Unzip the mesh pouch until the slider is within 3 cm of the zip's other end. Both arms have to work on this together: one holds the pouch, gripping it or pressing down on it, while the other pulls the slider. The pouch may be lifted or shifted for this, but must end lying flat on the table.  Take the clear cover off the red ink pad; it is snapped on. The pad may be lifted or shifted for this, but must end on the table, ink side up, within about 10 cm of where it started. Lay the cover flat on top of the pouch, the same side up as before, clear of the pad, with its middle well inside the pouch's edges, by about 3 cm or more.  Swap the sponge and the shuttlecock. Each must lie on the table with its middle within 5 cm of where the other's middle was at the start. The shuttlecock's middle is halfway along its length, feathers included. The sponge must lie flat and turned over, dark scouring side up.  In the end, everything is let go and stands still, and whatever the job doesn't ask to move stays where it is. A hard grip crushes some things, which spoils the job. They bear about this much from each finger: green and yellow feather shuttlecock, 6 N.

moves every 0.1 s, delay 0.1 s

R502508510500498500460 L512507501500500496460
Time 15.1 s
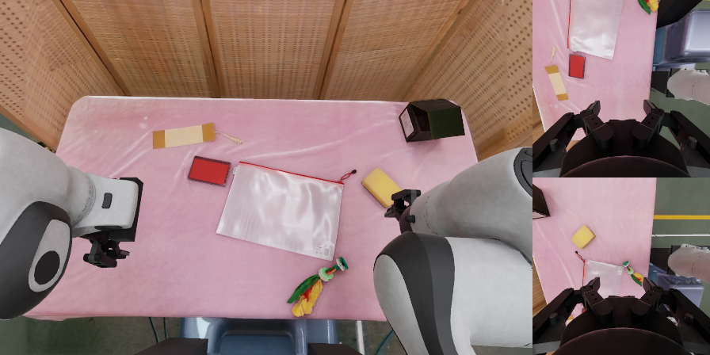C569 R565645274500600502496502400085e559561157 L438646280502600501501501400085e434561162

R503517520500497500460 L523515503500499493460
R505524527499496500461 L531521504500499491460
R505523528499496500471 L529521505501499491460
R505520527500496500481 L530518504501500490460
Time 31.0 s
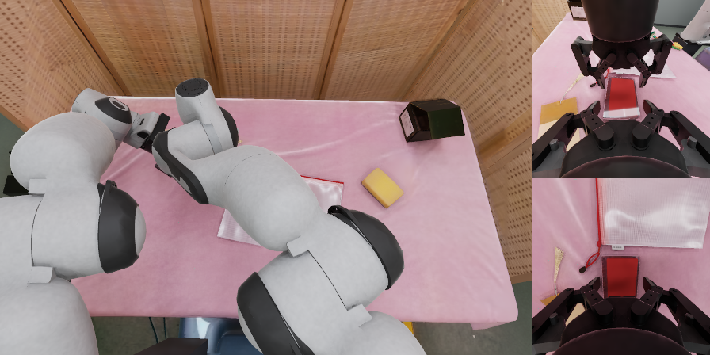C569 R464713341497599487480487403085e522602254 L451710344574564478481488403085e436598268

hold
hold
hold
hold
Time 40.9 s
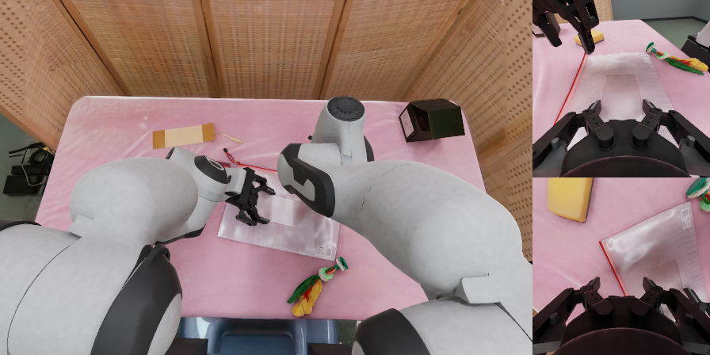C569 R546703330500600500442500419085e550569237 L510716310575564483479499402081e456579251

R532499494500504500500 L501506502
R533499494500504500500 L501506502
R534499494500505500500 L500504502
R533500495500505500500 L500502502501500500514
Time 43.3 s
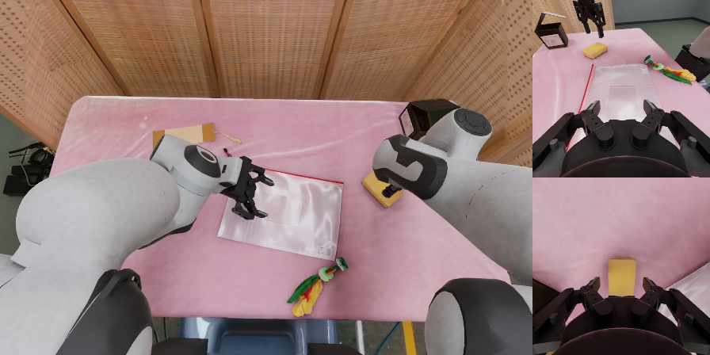C569 R600702323500600499422499437085e565568236 L509701312575564484479500402085e452572244

hold
hold
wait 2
R500510499500501499500 L505491498499499493500
R500520499 L509484497498498486500
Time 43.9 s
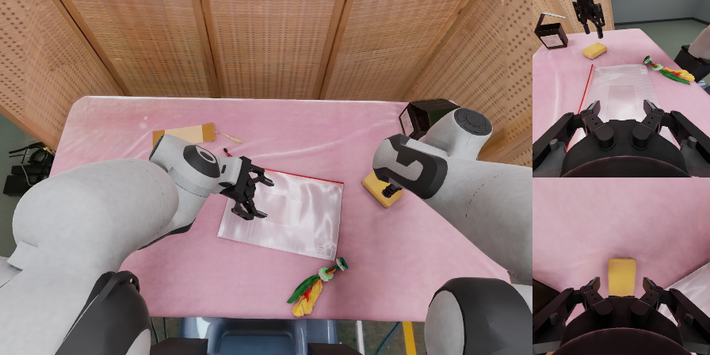C569 R599703323500600499422499437085e565569238 L509700311577562483479500402085e451571244

R500527499 L510479497499497481500
R499526500501501500500 L510481496499497481500
R500519501501501501460 L513480495498497481500
R500516501500500501460 L513481496498497482500
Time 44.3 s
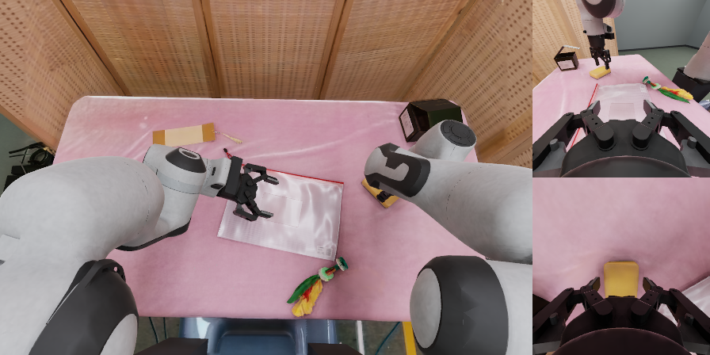C569 R599713322500600499421500438081e564573242 L514691309591538485483502401085e448572245

R500511501500499500460 L512480497499496481500
R500508502501499500467 L511480497499496481500
R500504501501500500477 L511481496498497481500
R500503500500500500481 L512480497498497481500
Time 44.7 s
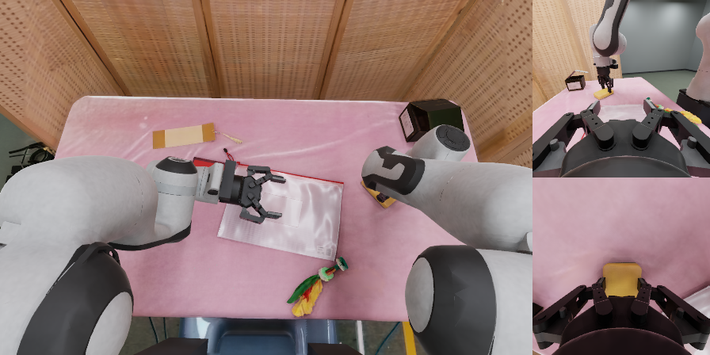C569 R599716322500600500421500438057e565574245 L519682307599511488488503401085e445575249

R500503500500500500481 L512480497498496481500
R500503500500500500481 L511480497499496482500
R500492500 L511480496499497482500
R499481500 L511479497498497481500
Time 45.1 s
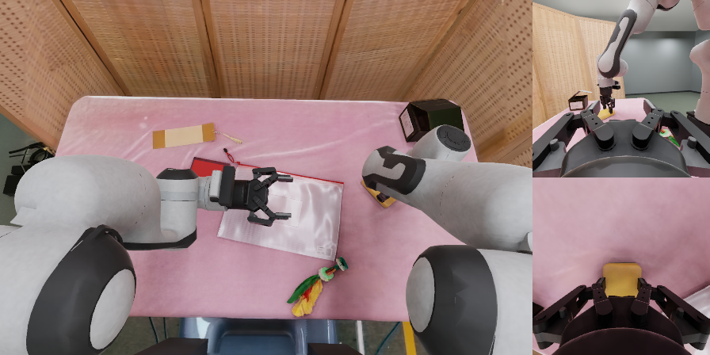C569 R599716323500600500421500438057e565573243 L524672305598484492493502400085e444579254

R495469498 L511480498498496481500
R491466495 L511481498498496481500
R487475493503496506490 L510481498498496482500
R485484493506493513490 L509482498498497483500
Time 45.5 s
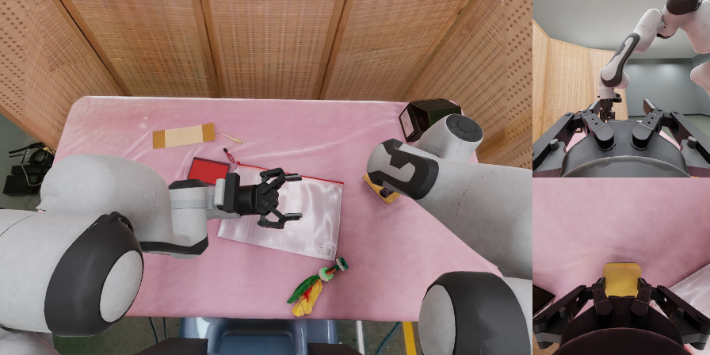C569 R595703322497600501423499436057e565568236 L528664303590457498497500400085e444584258

R483488492508493517490 L505491500499498491500
R480486493508493517490 L501497502
R474485494508492516490 L499499503
R474485493508492516490
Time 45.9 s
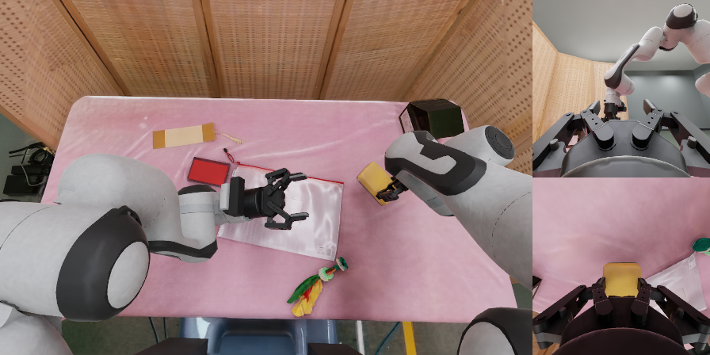C569 R587698319473596511432489428057e568564229 L529661304587450499499500400085e444587261

R477486492508492516490
R477485492508493516490
R476485493508493516490
R476486492508492516490
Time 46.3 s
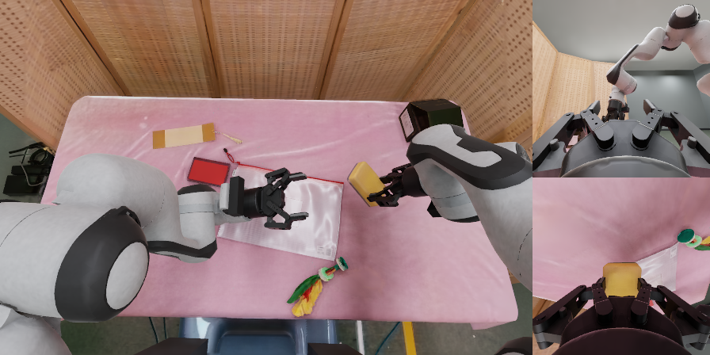C569 R577692316450585517444483419057e570562225 L529661303587450499499499400085e443587261

R476486492508492516490
R477486492508493516490
R477485492508493516490
R477485492508493516490
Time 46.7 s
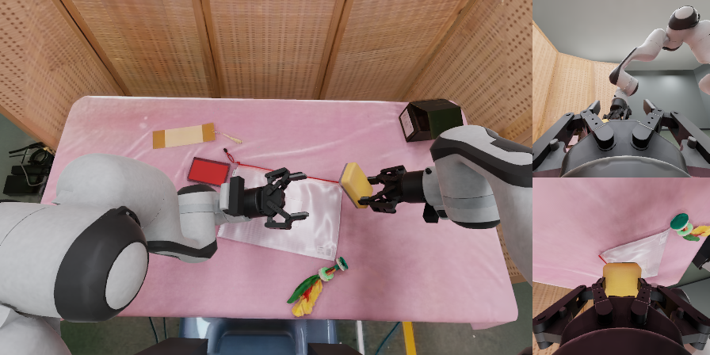C569 R567686313429568519458481411057e572562223 L529661303587450500499499400085e443587261

R477485493508493516490
R477486493508492515490
R477486493508492515490
R478485493507493516490
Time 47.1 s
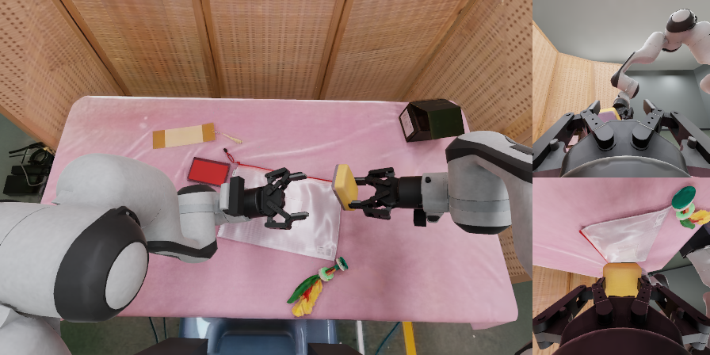C569 R557679310414548516473483405057e574563225 L529661303587450500499499400085e443587261

R478486493507493516490
R478487492508492516490
R478486493508492515490
R481487494507494514490
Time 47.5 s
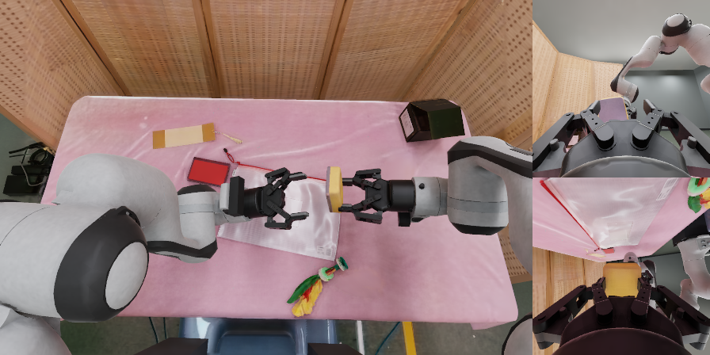C569 R547673306404525510487490401057e577565229 L529661303587450500499499400085e443587261

R488491497504496509490
R490493497503497507490
R490493497504496507490
R490493496503496507490
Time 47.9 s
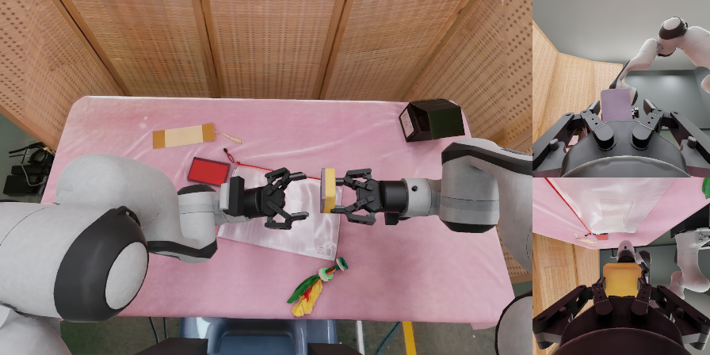C569 R541669305401512506494495400057e579568233 L529661303587450500499499400085e443587261

R494496497502497506490
R496496498502498504490
R495495498502499504490
R494496498502498504490
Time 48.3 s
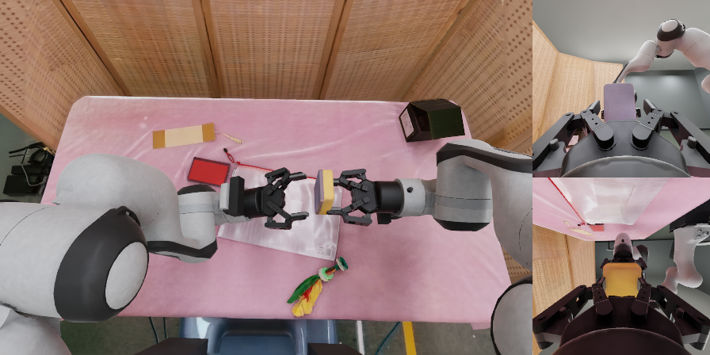C569 R539668304400505503497497400057e579570235 L529661303587450500499499400085e443587261

R493496498502498504490
R496498498502498504490
R499498499
hold
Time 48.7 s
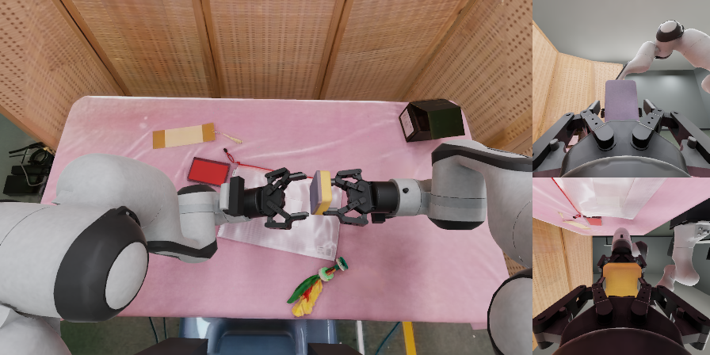C569 R537667303400500501499499400057e580570236 L529661303587450500499499400085e443587261

hold
hold
hold
hold
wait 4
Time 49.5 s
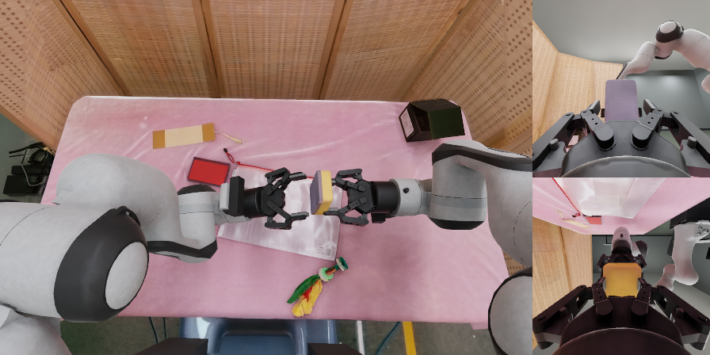C569 R537667303400500500500500400057e580571236 L529661303587450500499499400085e444586260

hold
L507494500
L515488500
L521485500500500500460
L521487500500500500460
L513493500500500500460
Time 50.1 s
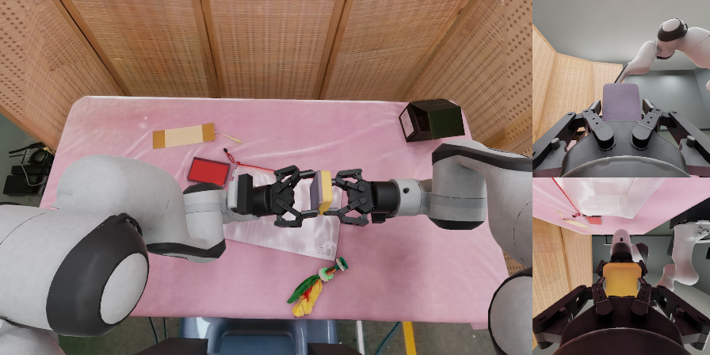C569 R537667303400500500500500400057e580571236 L537656303586450500499500400073e445584258

L508496501500500500466
L504497500500500500475
R498501500 L504498500500500500481
R498501500 L504498500500500500481
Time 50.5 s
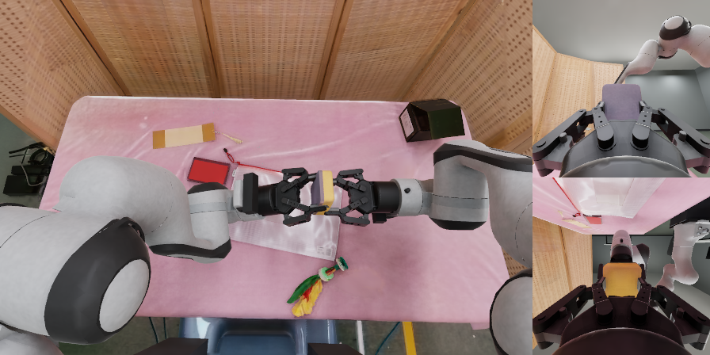C569 R538666303400499501499500400057e580571236 L538655303587450500500500400057e446584258

R498502500 L504498500500500500481
R499502500500500499528 L504498500
R500501500500500499528 L503498500
R507501500500500499528 L503498500
R516500500500500500519
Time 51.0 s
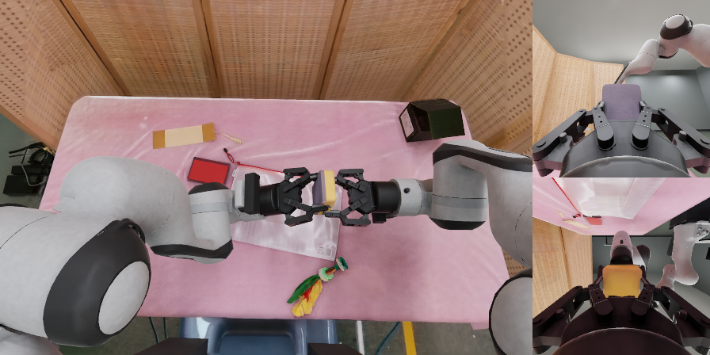C569 R538667303400501500500500400076e581571236 L539654303587450500500500400057e446583257

R526502497501499498509 L498501501
R528505494501498496500
R517508490502496489500 L493506496500501507490
R507510488504495484500 L486512493500501514490
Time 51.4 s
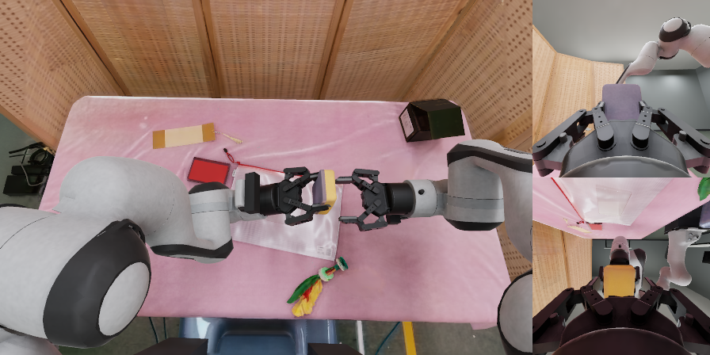C569 R548669301400508498502501400085e581569234 L538656303588453500500500400057e446581255

R501510486505494481500 L480514491500500519490
R501511484504494482500 L481512490500500518490
R504514484503495482500 L483515489500500519490
R504514484504495482500 L483515490500500519490
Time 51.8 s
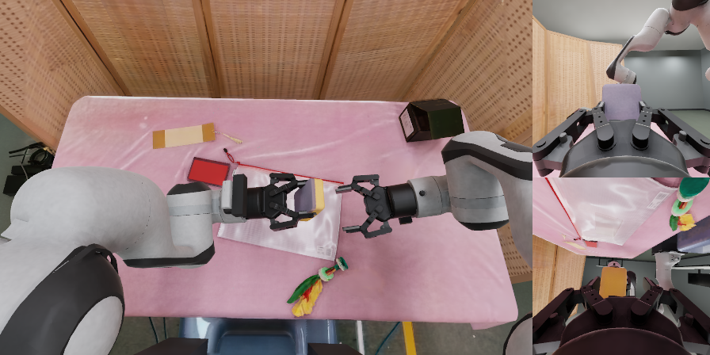C569 R548675295407536491512505401085e575564226 L530663300598478500500500400057e444572246

R502512484504495482500 L482514491500500519490
R502513484504494482500 L482514490500501518490
R503514484504494482500 L482516491500501519490
R503513485504495482500 L481515491500500519490
